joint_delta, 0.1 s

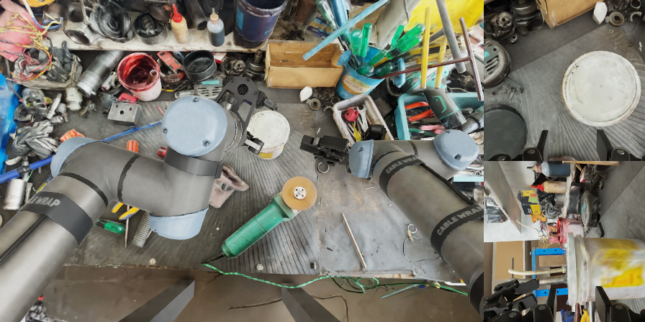R joints -88 -120 -110 -145 203 -103, 537 -171 114, 34 93 -10, -6 -9 -99, 41. L joints -105 -100 -111 -39 85 13, 535 -5 174, 31 -17 -93, -49 -87 0, 50. Camera 305 -19 793, 26 1 -97, 3 -100 0

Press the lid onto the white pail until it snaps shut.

R500500500500500500499 L503504497498499503499
